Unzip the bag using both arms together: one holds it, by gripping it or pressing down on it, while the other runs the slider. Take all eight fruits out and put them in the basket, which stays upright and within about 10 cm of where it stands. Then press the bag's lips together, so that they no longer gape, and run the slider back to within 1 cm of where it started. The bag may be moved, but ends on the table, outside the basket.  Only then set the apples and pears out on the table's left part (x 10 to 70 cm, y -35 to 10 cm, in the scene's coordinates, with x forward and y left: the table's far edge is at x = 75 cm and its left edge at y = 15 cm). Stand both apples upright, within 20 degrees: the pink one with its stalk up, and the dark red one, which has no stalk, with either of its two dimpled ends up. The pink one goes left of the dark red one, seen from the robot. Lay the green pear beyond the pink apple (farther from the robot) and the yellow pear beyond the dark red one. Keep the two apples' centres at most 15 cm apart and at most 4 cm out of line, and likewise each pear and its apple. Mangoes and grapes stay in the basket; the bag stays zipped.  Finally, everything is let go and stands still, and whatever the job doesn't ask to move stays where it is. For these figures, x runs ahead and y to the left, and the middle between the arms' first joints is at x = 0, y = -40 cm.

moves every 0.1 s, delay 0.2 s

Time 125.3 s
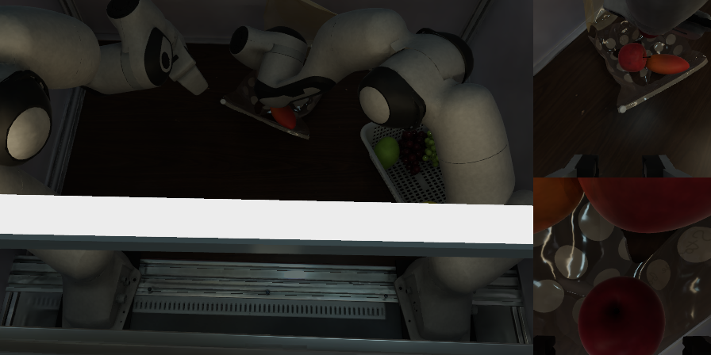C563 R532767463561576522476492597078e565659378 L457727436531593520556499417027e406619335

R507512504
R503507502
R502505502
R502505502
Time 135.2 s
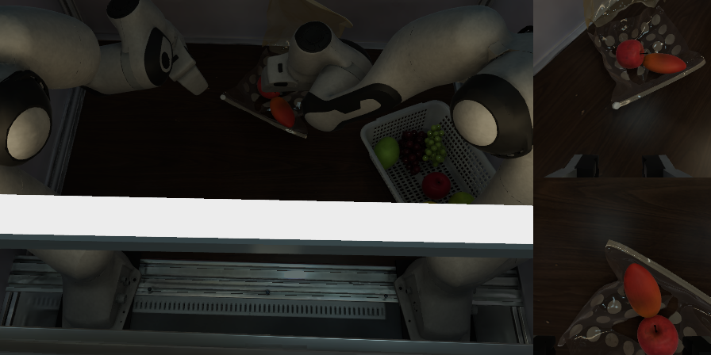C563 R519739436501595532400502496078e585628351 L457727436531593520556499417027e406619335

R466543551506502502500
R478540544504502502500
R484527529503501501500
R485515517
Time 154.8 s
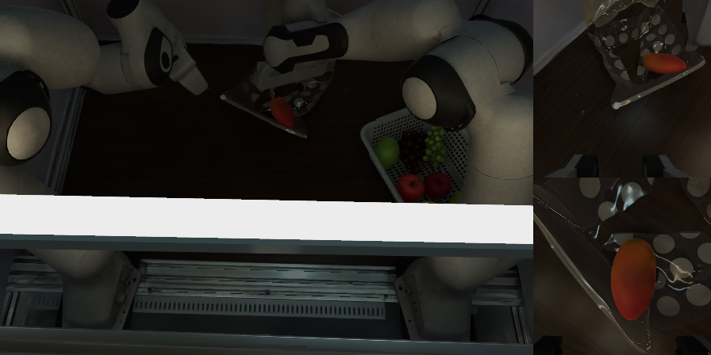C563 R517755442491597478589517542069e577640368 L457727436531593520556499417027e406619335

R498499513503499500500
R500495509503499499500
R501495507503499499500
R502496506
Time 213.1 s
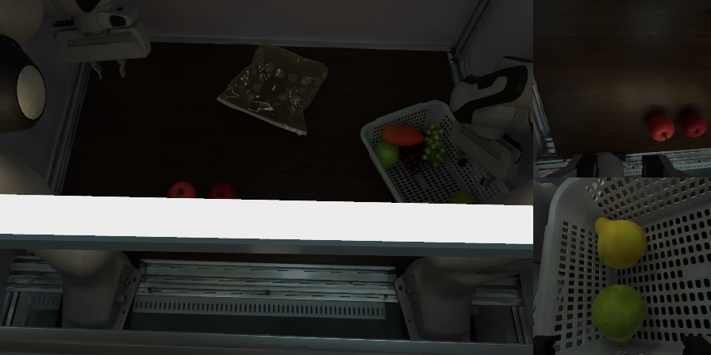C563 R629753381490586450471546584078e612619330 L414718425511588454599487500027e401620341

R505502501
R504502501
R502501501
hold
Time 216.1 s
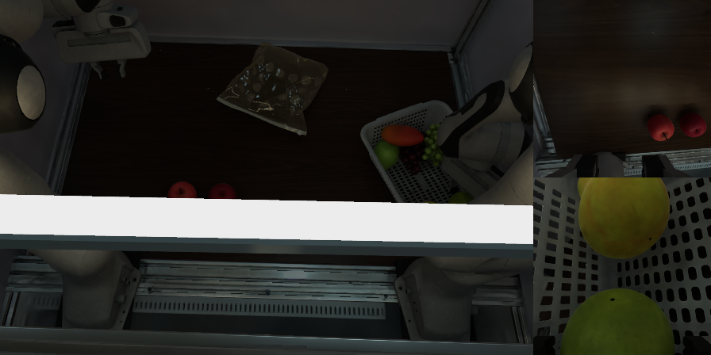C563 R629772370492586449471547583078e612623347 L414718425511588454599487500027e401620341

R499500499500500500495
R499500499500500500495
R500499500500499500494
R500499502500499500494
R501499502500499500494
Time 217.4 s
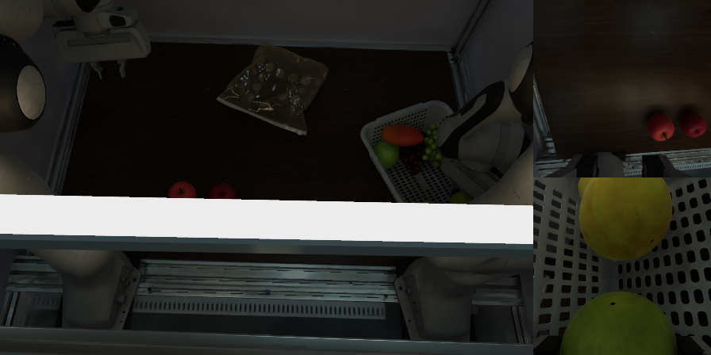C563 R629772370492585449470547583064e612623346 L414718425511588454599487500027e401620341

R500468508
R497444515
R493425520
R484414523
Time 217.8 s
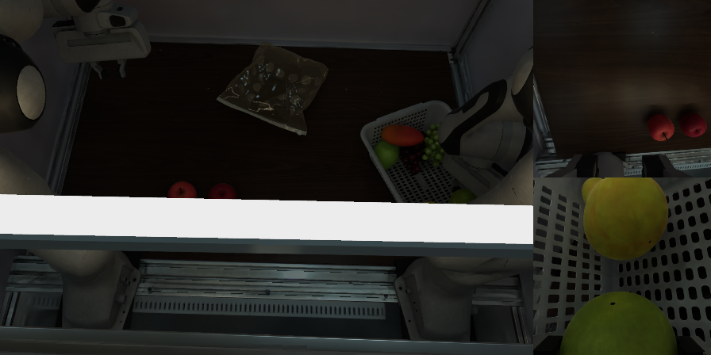C563 R630767372493585448470548582064e612622340 L414718425511588454599487500027e401620341

R475410523
R453427518
R433445513
R414469507
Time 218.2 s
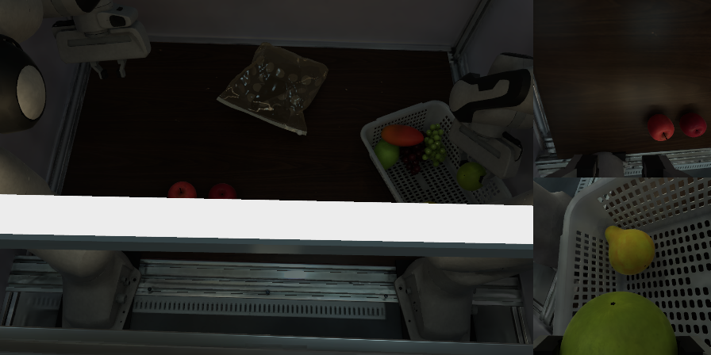C563 R625743381493586449471547583064e612619321 L414718425511588454599487500027e401620341

R406486503
R405496501499499500500
R407499501
R408501504500499500500
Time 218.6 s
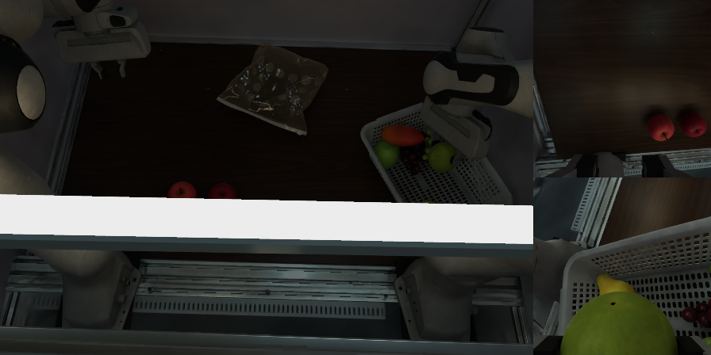C563 R599735384494587451470546584064e610619314 L414718425511588454599487500027e401620341

R408503507
R408504509503498499500
R407506510505496497500
R406506510507494497500
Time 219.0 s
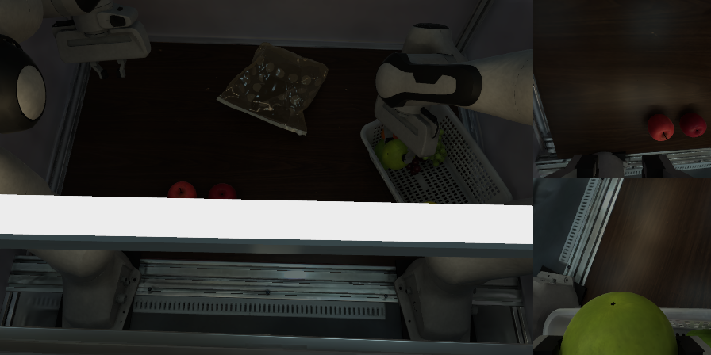C563 R572734386495588453468543585064e607619317 L414718425511588454599487500027e401620341

R405506509508493497500
R404506510508493497500
R404507510508494497500
R404507511509494497500
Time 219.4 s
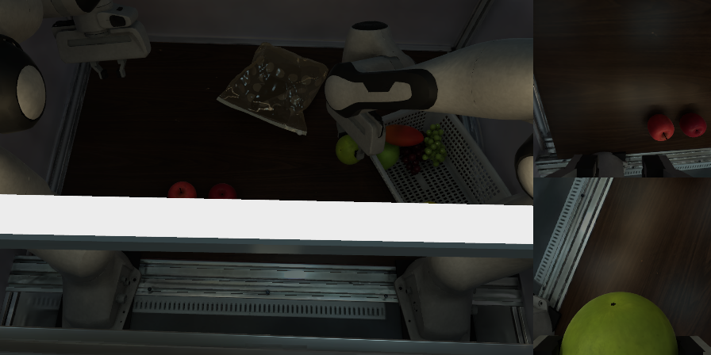C563 R544733389502593463462535586064e599619325 L414718425511588454599487500027e401620341

R405508513509493496500
R406509514510492496500
R405509515510492496500
R404510515511492496500
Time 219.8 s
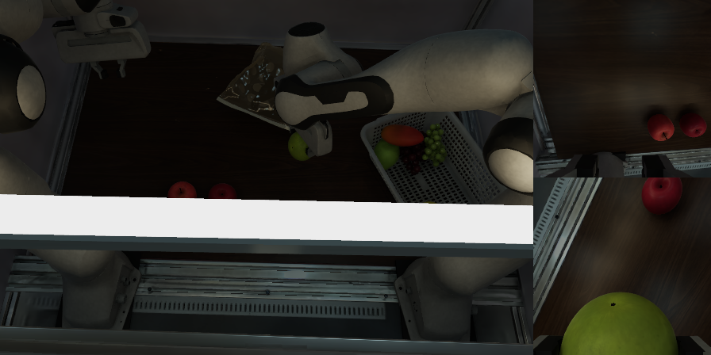C563 R517733391506596474456526586064e588622334 L414718425511588454599487500027e401620341

R402510515511492497500
R401510515511493497500
R401510515511493497500
R401511515512493497500
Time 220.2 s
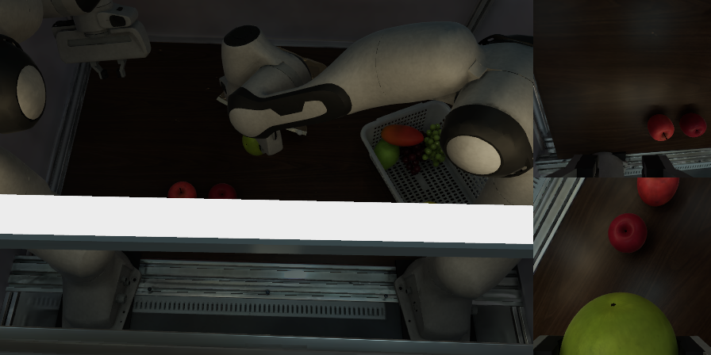C563 R490733394510599487449516584064e575628344 L414718425511588454599487500027e401620341

R402512515512492496500
R411531516511493496500
R420550517511494496500
R443571518509495496500
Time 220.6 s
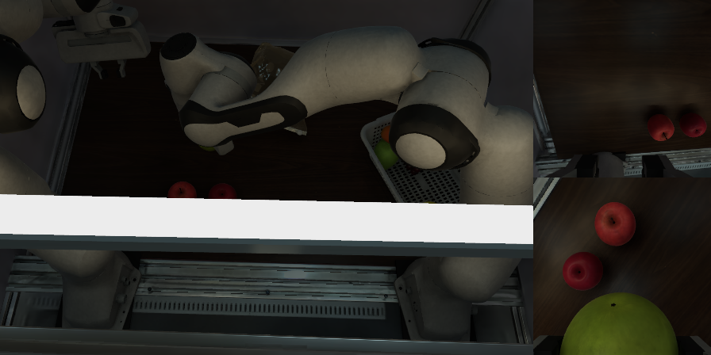C563 R462734396510599500441506581064e560640351 L414718425511588454599487500027e401620341

R461585517508497496500
R475579515506498498500
R483567514505498499500
R487547511504499500500
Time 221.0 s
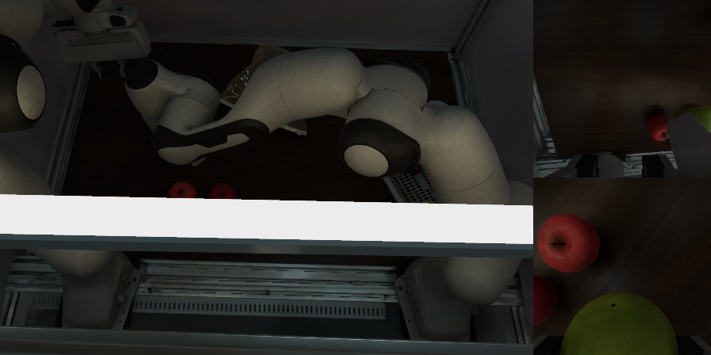C563 R450756399513599507438503578064e547655356 L414718425511588454599487500027e401620341

R490533509504499500500
R491522506504500500500
R492518504504500500500
R492512503504500500500
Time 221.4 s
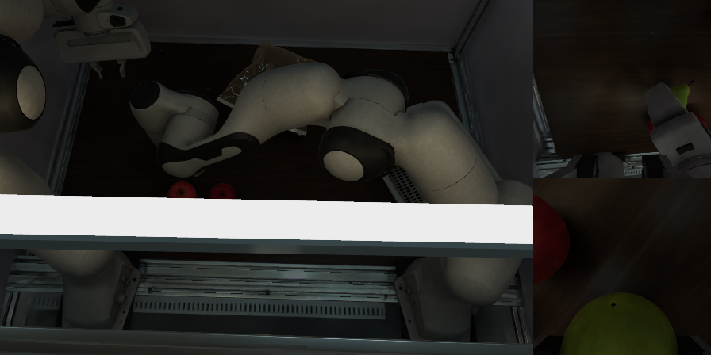C563 R450769402514599507437503578064e542664358 L414718425511588454599487500027e401620341

R493508503504499500500
R493505503504499500500
R494504503504499500500
R494504503503500500500
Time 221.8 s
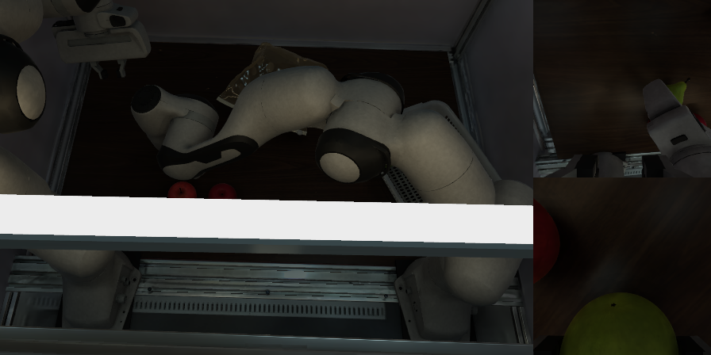C563 R449771402513599508437502578064e541666359 L414718425511588454599487500027e401620341

R494504503503500499500
R495504502
R496503501
R498502501
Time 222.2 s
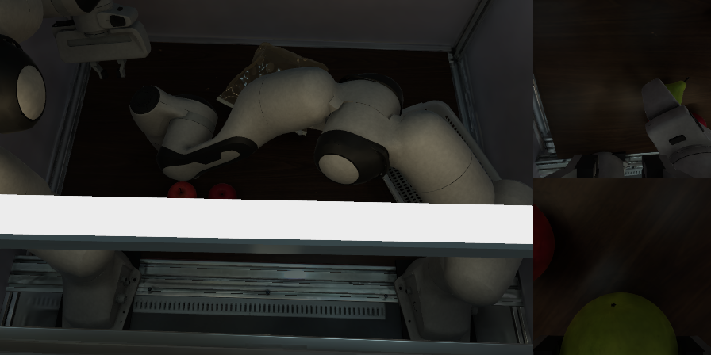C563 R448771402513599510437501578064e541667358 L414718425511588454599487500027e401620341

hold
R502499501
R502498501
R502498500
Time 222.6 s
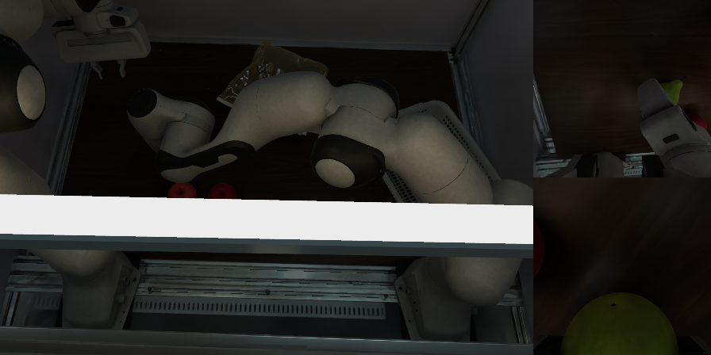C563 R447772403513599511437500578064e540668358 L414718425511588454599487500027e401620341

R502498499
R502499499
R502499499
hold
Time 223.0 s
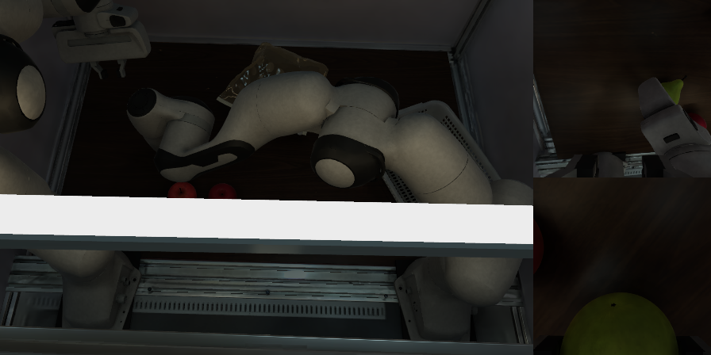C563 R447772403514598511437501578064e540668358 L414718425511588454599487500027e401620341

hold
R501499499500500500515
R501499499500500500515
R501499499500500500509
hold
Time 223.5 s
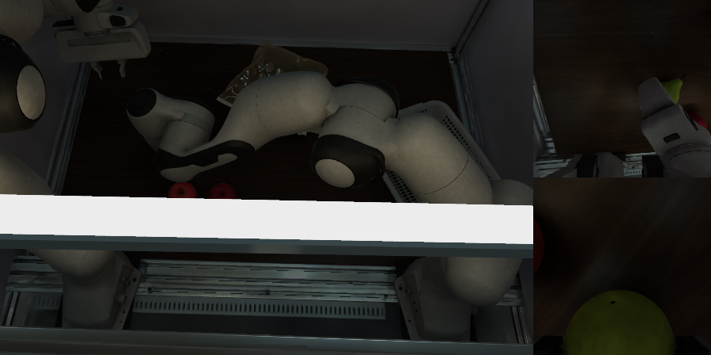C563 R447772403514598511437501578080e540668358 L414718425511588454599487500027e401620341

hold
hold
hold
hold
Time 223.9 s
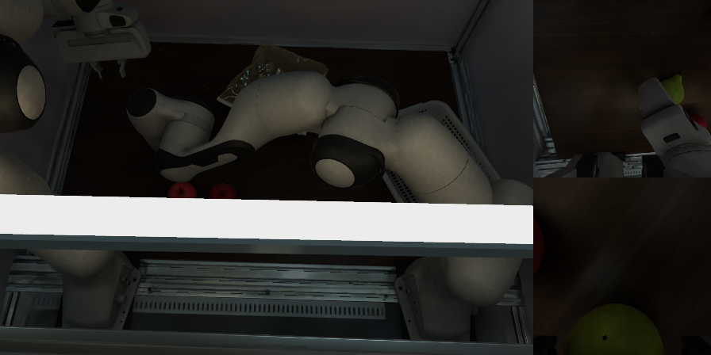C563 R447772403514598511437501578076e540668358 L414718425511588454599487500027e401620341

R500483498
R500467497
R503443496498499502500
R507426494497498503500
R524420492494497504500
R541422490491495505500
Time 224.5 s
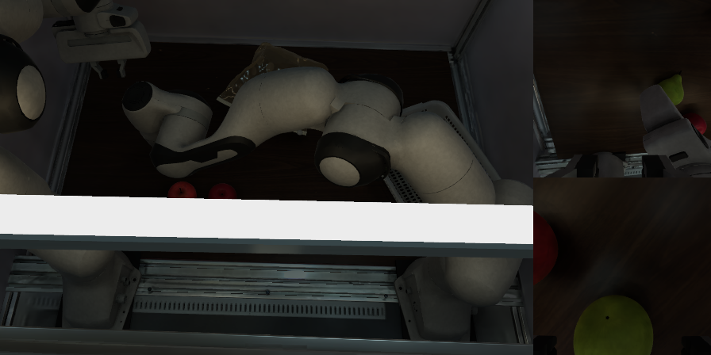C563 R446760402513598511437499578076e543661357 L414718425511588454599487500027e401620341

R567446489488494507500
R586469488487493508500
R599489488487493509500
R605500487487493509500
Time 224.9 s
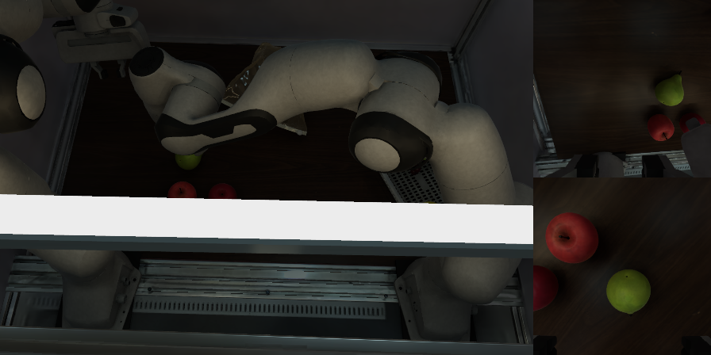C563 R458739401507600504433502575076e556645354 L414718425511588454599487500027e401620341

R605502486488493509500
R603500486488494510500
R601498486489494510500
R600496487490494511500
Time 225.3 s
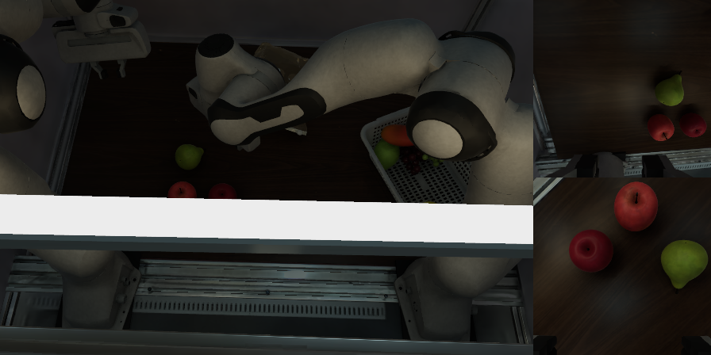C563 R486740398500599489428508569076e574631349 L414718425511588454599487500027e401620341

R598496489490494511500
R597495490491494511500
R596495490491495510500
R595495490490495509500
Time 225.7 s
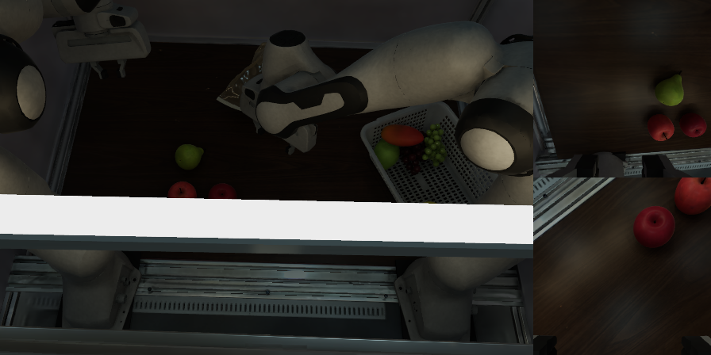C563 R515740395494597477423510563076e587623339 L414718425511588454599487500027e401620341

R593495490489495509500
R591495490489495510500
R590495490489495510500
R588495491488495511500
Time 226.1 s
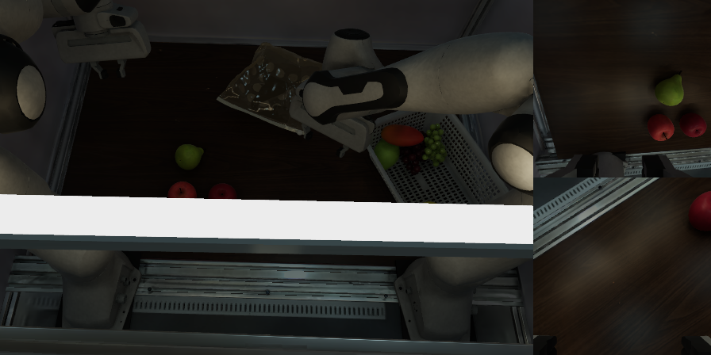C563 R544740392491593465419513557076e596619329 L414718425511588454599487500027e401620341

R588495491488495510500
R589496493489494509500
R589497493489494508500
R588498494489494507500
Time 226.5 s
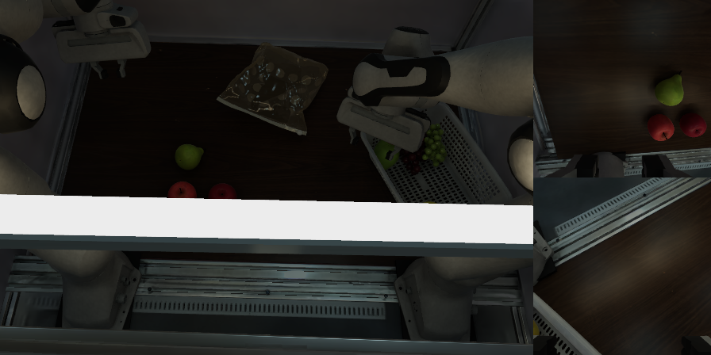C563 R572739389486586452415514551076e602619324 L414718425511588454599487500027e401620341

R585505491488494507500
R583512490487493507500
R562533485489494507500
R544552482491495506500
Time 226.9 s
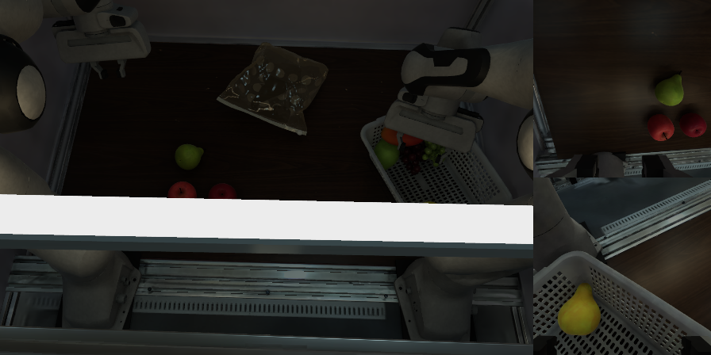C563 R599739384485579441412516544076e606619326 L414718425511588454599487500027e401620341

R524555484493496504500
R513552486495497503500
R507536493497498502500
R505521499
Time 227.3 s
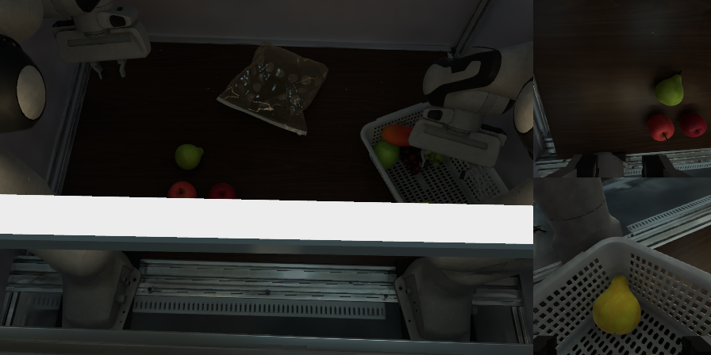C563 R610751378484574434410516540076e608620335 L414718425511588454599487500027e401620341

R504511503
R503507506
R503506506502500502500
R503505506502500502500
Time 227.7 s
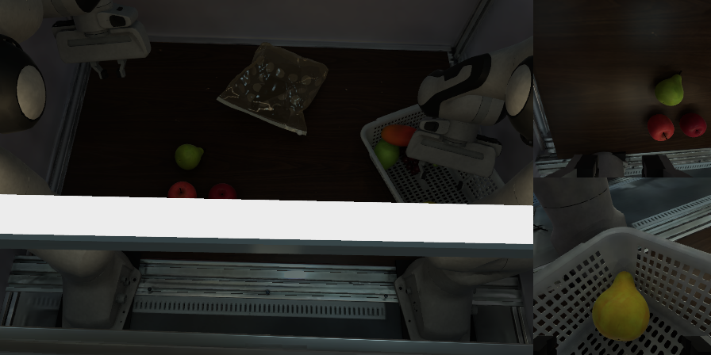C563 R610755376484572432410517539076e608621341 L414718425511588454599487500027e401620341

R503505505
R502504504
R501503503
R499502502
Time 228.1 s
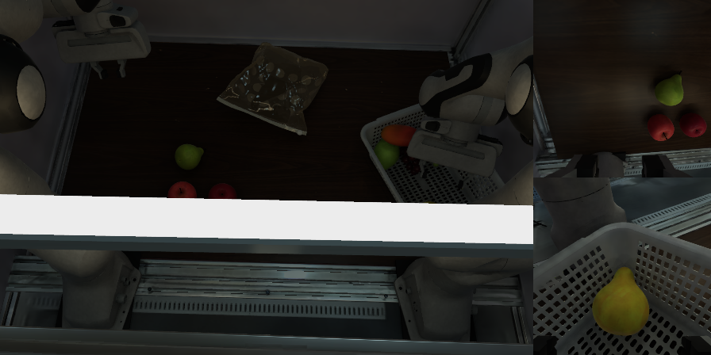C563 R611756377484573434409515539076e608621341 L414718425511588454599487500027e401620341

R498501501
R498500500
R498499500
R497499500
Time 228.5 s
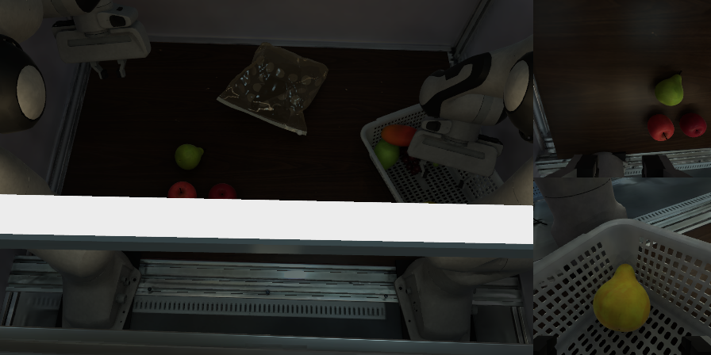C563 R612757378484573433409515539076e608622342 L414718425511588454599487500027e401620341

R498499500
R498499500
hold
hold
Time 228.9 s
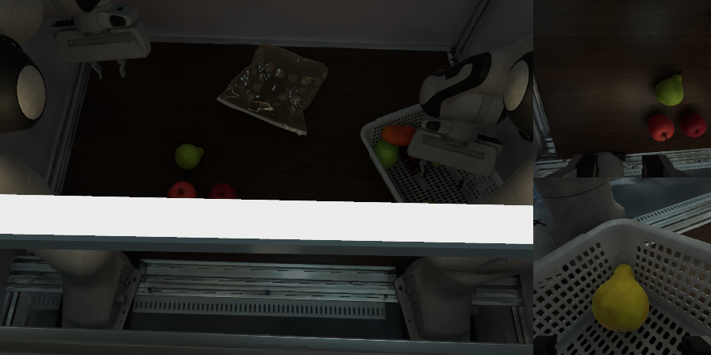C563 R611757378483573433409515539076e608622343 L414718425511588454599487500027e401620341

R498510490
R496520480
R495527473
R494530470
R494529471
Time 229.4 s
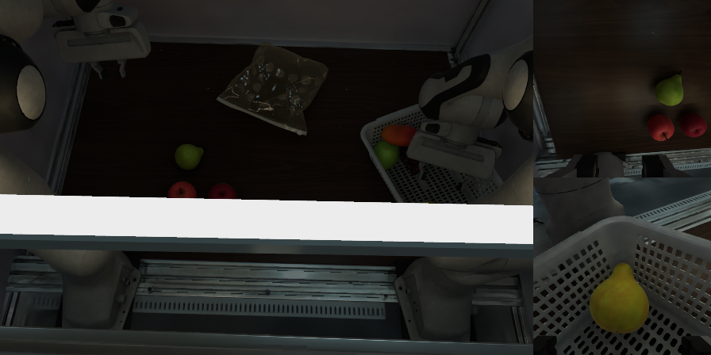C563 R611760375482573434409514540076e608622344 L414718425511588454599487500027e401620341

R493527473
R493525476
R494523477
R495517484
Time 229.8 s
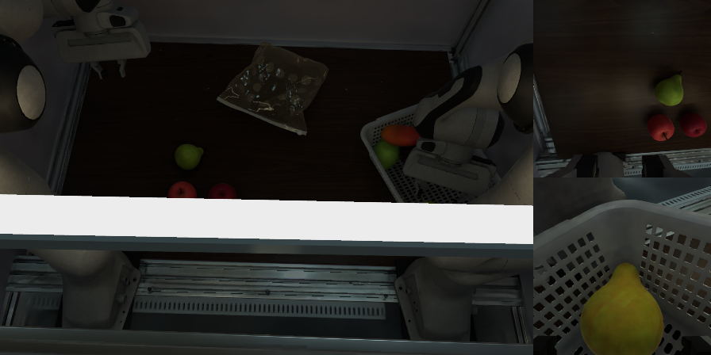C563 R609768367482573434410514540076e607624348 L414718425511588454599487500027e401620341

R496510489
R497506494
R497503496
R498502497
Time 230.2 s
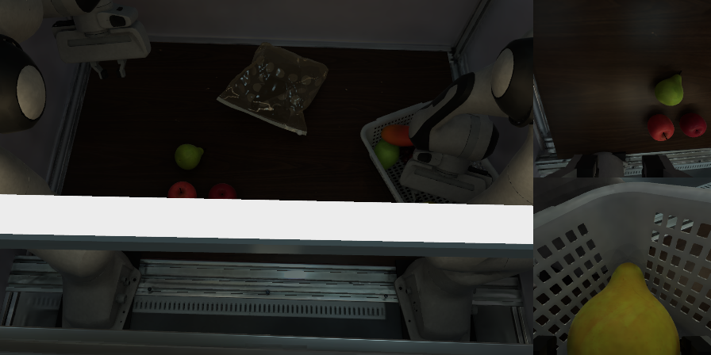C563 R608772364482573433410515540076e607625351 L414718425511588454599487500027e401620341

R498502497
R498502497
R498501497
R499501498
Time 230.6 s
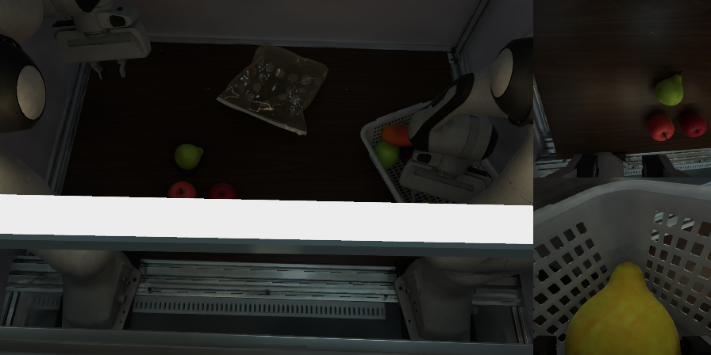C563 R608772364483573434409515540076e607625352 L414718425511588454599487500027e401620341

hold
hold
hold
hold
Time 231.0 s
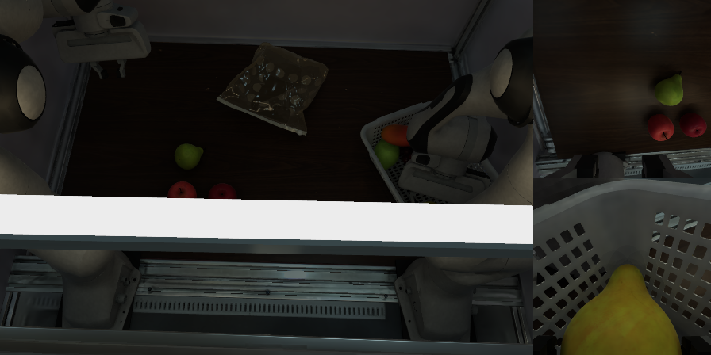C563 R608772363483573434409515539076e606625352 L414718425511588454599487500027e401620341

R500500500500500500495
R500500500500500500495
R500500500500500500494
R500500500500500500494
R500500500500500500495
R500500500500500500494
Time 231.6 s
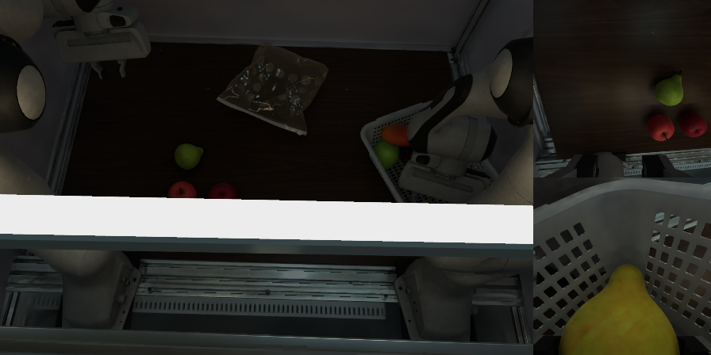C563 R608772363483573434409515539065e606625352 L414718425511588454599487500027e401620341

R500500500500500500495
R500500500500500500495
R500500500500500500507
hold
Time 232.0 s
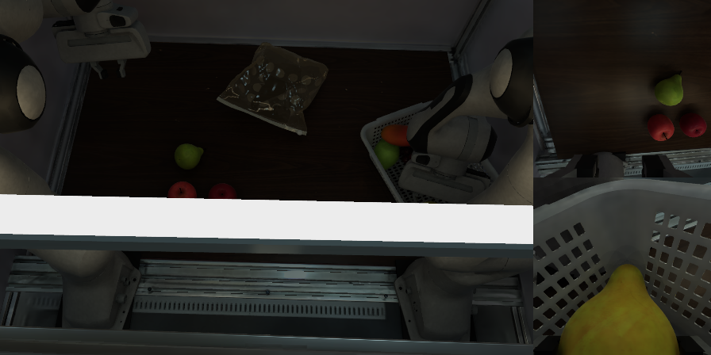C563 R608772363483573434409515539064e606625352 L414718425511588454599487500027e401620341

R501485506
R502471512
R501448521501501500500
R500429529502502499500
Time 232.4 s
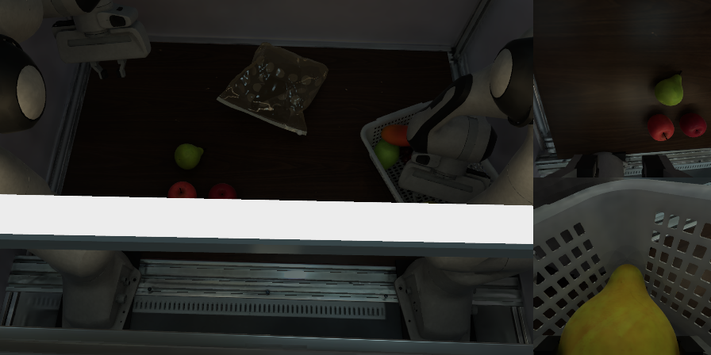C563 R607771364483573433409514539064e607624349 L414718425511588454599487500027e401620341

R498415534504503498500
R495408535505503498500
R477418532506505497500
R459430529507506496500
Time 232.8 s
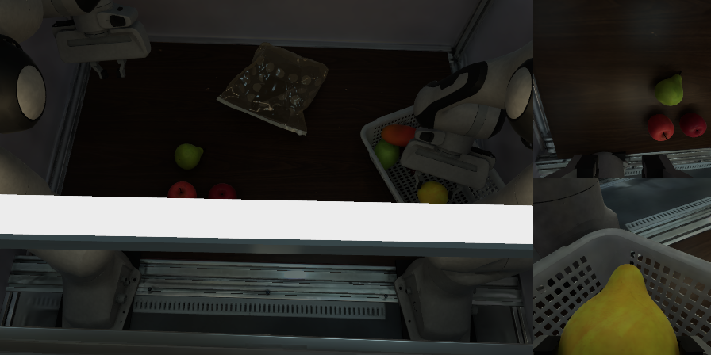C563 R605753374479573435410511542064e607620335 L414718425511588454599487500027e401620341

R437454523507507496500
R423473518506507496500
R418486514505508496500
R418493515505508496500
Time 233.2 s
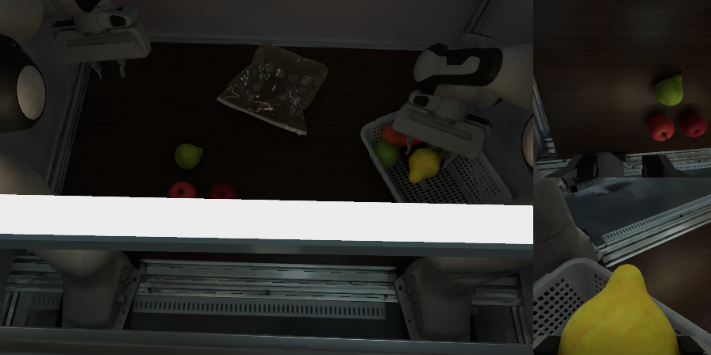C563 R589737384476579443413509549064e606618322 L414718425511588454599487500027e401620341

R419496517505509497500
R419497519505509497500
R418498521505509497500
R417499523505509497500
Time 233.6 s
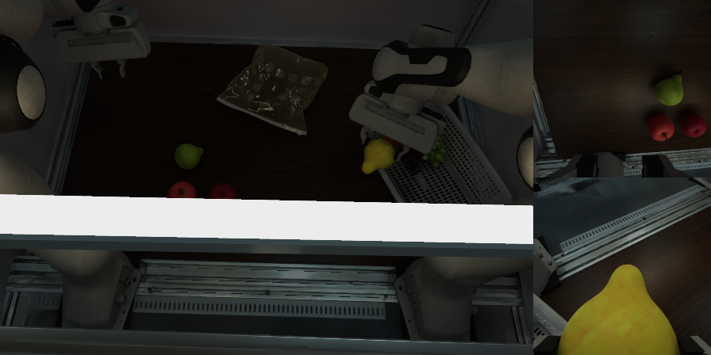C563 R563735388474583451417506555064e603619323 L414718425511588454599487500027e401620341

R416499524505509496500
R415500525504510496500
R414500525504510497500
R413500526504510497500
